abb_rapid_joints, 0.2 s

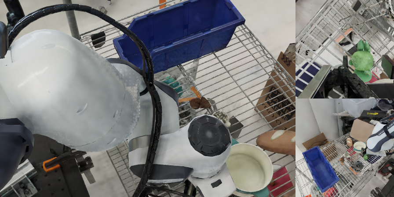R joints -4 38 2 -120 18 162 21, 590 -12 32, 10 13 -99, 64 75 16, 60. Camera 365 -259 904, 20 49 -85, 92 -39 0
MoveAbsJ [-4.2,37.5,2.3,-120.2,18.5,161.7,20.7], vmax, fine, tool0;
g_MoveTo 60.0;

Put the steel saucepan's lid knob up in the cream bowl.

MoveAbsJ [4.9,31.2,-3.1,-122.6,14.6,154.9,29.2], vmax, fine, tool0;
g_MoveTo 51.3;
